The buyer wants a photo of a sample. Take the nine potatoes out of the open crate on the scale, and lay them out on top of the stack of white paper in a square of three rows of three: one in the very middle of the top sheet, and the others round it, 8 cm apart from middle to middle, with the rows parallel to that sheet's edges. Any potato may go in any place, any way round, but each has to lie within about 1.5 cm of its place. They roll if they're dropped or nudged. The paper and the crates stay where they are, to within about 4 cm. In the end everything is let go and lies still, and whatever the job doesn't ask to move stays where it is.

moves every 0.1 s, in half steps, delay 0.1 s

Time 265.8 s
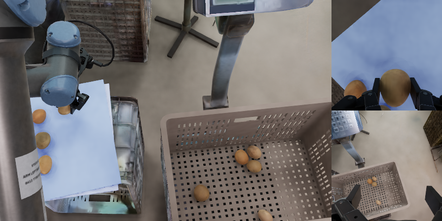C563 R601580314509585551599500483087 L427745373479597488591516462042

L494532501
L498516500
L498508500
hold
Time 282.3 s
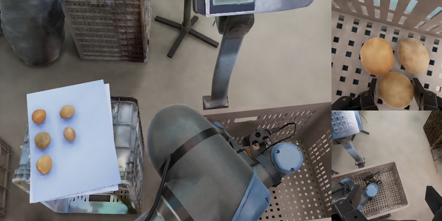C563 R601580314509585551599500483087 L576787341497597524593494535047

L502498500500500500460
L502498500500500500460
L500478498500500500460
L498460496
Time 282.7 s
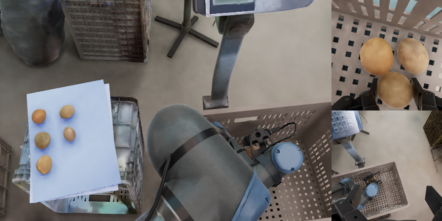C563 R601580314509585551599500483087 L576787341497597524593495535047

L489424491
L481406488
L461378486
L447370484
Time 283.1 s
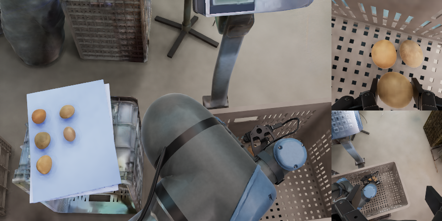C563 R601580314509585551599500483087 L573771338496597524593495535047

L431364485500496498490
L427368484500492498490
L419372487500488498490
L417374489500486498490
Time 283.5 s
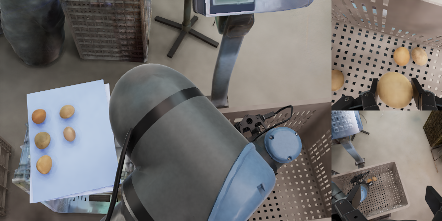C563 R601580314509585551599500483087 L561750335496597523592495538047

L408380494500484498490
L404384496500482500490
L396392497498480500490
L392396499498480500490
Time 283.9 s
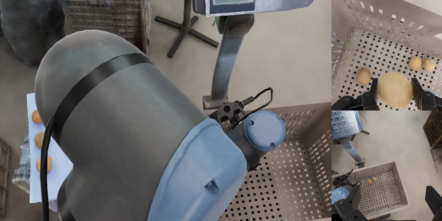C563 R601580314509585551599500483087 L544729334494597523588494547047

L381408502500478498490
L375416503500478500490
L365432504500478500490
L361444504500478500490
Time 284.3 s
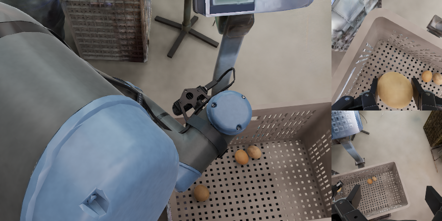C563 R601580314509585551599500483087 L521712334491597521581495559047

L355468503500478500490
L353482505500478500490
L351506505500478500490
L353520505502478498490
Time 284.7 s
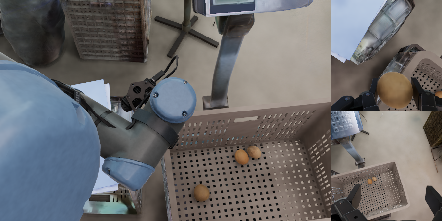C563 R601580314509585551599500483087 L495707335488597519572495570047

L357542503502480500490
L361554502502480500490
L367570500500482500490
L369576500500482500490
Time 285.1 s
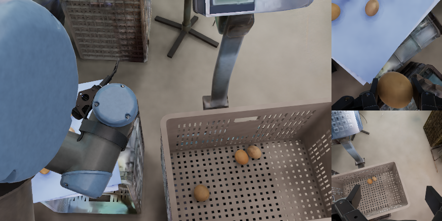C563 R601580314509585551599500483087 L465716335485597519560494579047

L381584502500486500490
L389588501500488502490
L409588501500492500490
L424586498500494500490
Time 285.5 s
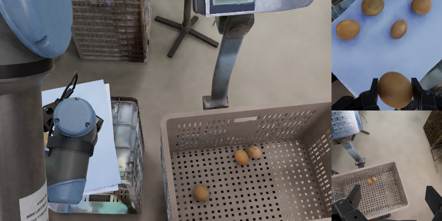C563 R601580314509585551599500483087 L447729336483597518554494584047

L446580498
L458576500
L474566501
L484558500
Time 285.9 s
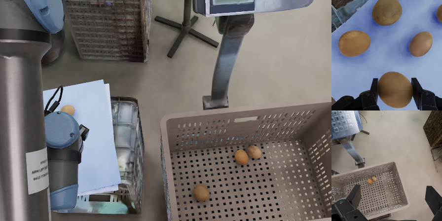C563 R601580314509585551599500483087 L436745336483597518553494585047

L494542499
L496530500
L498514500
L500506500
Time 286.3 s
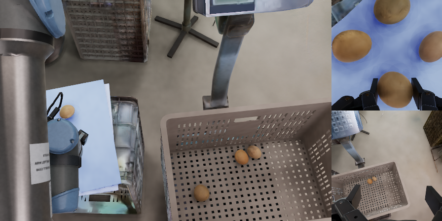C563 R601580314509585551599500483087 L435751336483597518553494585047

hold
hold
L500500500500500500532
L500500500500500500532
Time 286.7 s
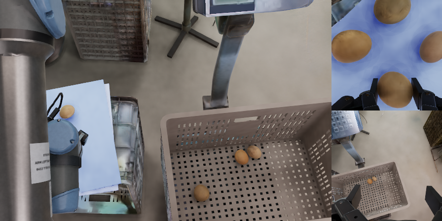C563 R601580314509585551599500483087 L435751336483597518553494585047

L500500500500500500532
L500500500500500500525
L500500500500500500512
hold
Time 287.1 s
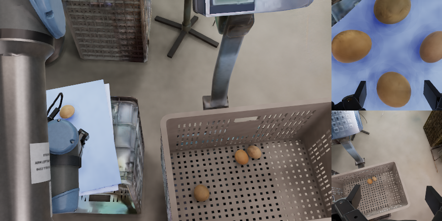C563 R601580314509585551599500483087 L435751336483597518553494585079

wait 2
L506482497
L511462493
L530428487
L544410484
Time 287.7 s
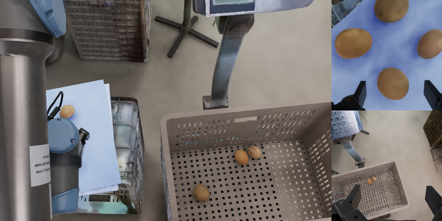C563 R601580314509585551599500483087 L437747335483597517553494585079

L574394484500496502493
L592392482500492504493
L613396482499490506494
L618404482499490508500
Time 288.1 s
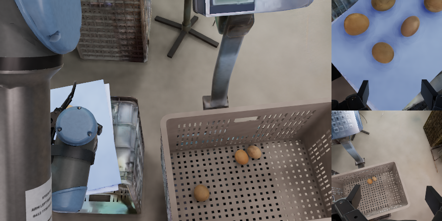C563 R601580314509585551599500483087 L453726331481597516550496587072

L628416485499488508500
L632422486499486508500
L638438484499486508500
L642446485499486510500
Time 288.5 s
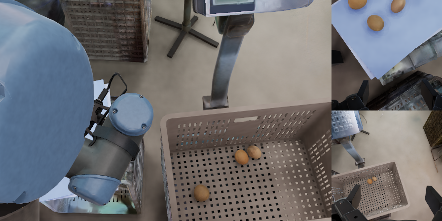C563 R601580314509585551599500483087 L474714328475596513543499590072

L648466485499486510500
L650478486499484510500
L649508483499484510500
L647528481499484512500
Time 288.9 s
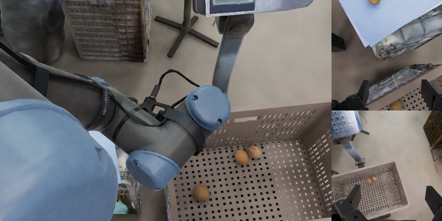C563 R601580314509585551599500483087 L501708325468594510535502594072

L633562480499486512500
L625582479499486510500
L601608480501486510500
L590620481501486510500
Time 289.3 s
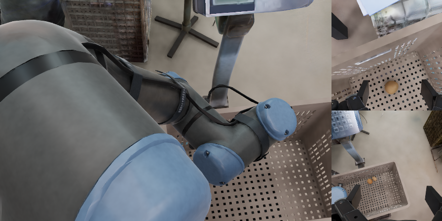C563 R601580314509585551599500483087 L525719322461592506525505597072

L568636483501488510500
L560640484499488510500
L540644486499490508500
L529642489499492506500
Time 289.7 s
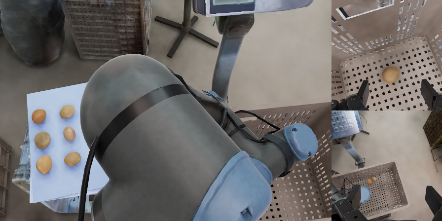C563 R601580314509585551599500483087 L539747319454589502516506598072

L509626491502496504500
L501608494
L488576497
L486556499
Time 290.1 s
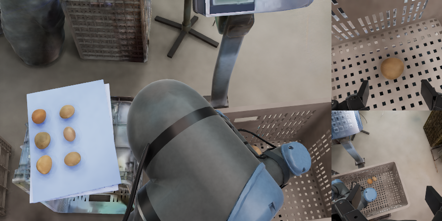C563 R601580314509585551599500483087 L540768317453588502514506599072

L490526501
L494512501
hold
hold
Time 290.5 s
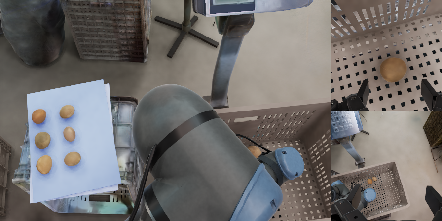C563 R601580314509585551599500483087 L539771317453588502514506599072

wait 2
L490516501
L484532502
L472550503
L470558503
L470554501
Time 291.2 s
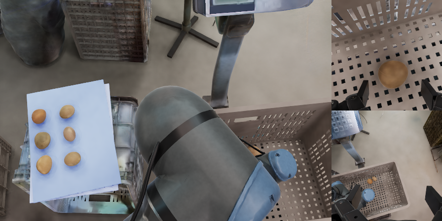C563 R601580314509585551599500483087 L535778318453588502514506599072

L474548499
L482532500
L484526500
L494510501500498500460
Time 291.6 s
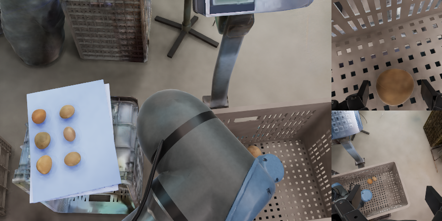C563 R601580314509585551599500483087 L531785318453588502514506599072

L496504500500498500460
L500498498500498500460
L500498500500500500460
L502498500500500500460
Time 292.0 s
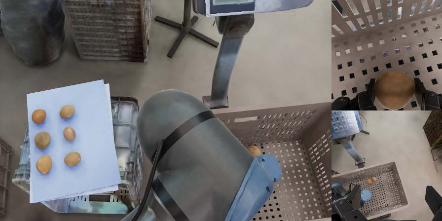C563 R601580314509585551599500483087 L530786318453588502514506599054

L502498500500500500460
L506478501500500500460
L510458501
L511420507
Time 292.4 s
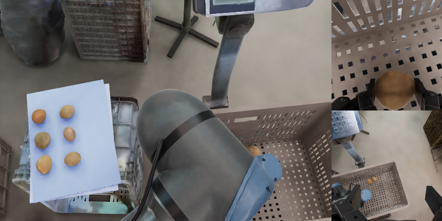C563 R601580314509585551599500483087 L531784318452588501514506599054

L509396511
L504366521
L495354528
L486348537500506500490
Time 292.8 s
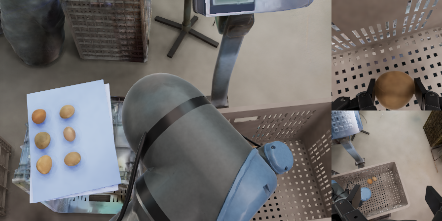C563 R601580314509585551599500483087 L532761321452588501514506599054

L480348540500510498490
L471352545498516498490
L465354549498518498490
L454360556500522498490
